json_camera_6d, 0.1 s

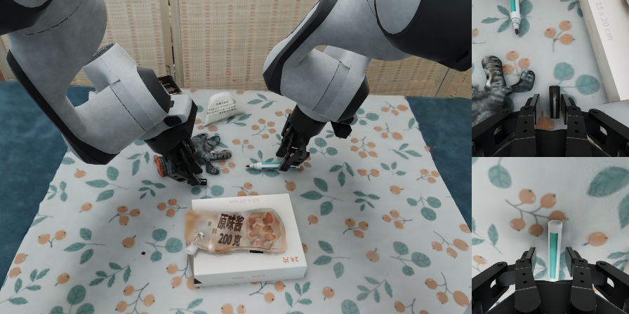R 113 2 924, -34 67 66, 6 71 -70, 38. L -93 37 878, 44 65 62, -7 71 -70, 28. Camera 679, 4 -71 -71
{"right": {"position": [0.113, 0.002, 0.924], "rotation": [0.939, 0.196, 0.284, 0.062, 0.714, -0.698], "gripper": 0.038}, "left": {"position": [-0.093, 0.037, 0.878], "rotation": [0.897, -0.260, -0.357, -0.072, 0.712, -0.699], "gripper": 0.028}}

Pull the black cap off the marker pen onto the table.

{"right": {"position": [0.128, -0.032, 0.885], "rotation": [0.940, 0.198, 0.280, 0.061, 0.707, -0.705], "gripper": 0.038}, "left": {"position": [-0.112, 0.003, 0.839], "rotation": [0.898, -0.261, -0.355, -0.073, 0.706, -0.705], "gripper": 0.028}}
